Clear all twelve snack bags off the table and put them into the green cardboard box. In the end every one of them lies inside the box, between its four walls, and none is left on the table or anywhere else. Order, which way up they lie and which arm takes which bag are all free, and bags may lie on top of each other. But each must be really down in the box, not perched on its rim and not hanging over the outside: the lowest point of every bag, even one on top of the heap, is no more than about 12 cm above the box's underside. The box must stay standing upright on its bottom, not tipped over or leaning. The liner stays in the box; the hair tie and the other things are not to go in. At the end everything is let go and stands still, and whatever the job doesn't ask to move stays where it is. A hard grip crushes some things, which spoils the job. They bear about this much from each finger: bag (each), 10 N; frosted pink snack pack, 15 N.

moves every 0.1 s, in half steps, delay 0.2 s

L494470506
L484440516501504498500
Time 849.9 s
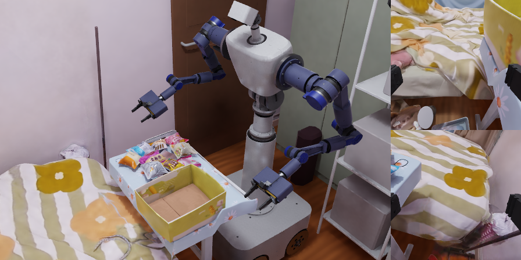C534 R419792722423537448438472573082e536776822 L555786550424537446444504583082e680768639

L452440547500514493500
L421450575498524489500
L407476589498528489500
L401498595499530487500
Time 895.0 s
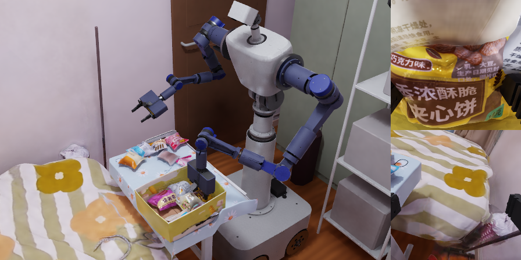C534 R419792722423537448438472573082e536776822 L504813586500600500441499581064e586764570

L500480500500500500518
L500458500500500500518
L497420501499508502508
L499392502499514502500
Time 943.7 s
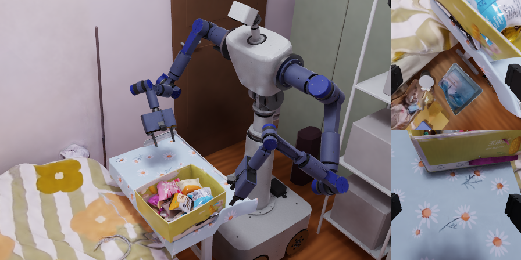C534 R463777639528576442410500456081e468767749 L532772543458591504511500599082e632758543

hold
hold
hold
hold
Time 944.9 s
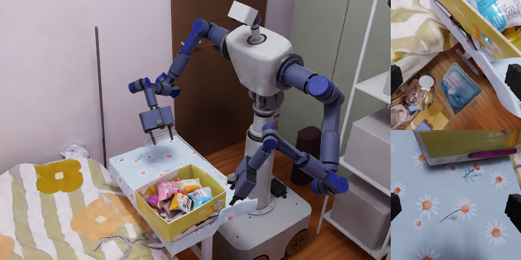C534 R462777641528577442410500457081e467767752 L532772543458591504511500599082e632758543

hold
hold
hold
hold
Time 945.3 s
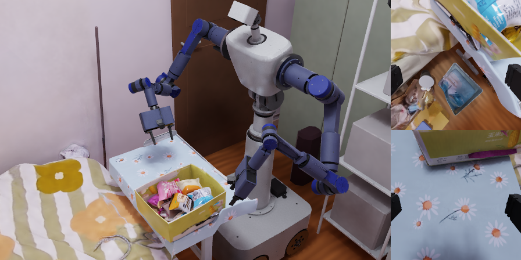C534 R462777641528577442410500457081e467767752 L532772543458591504511500599082e632758543

done
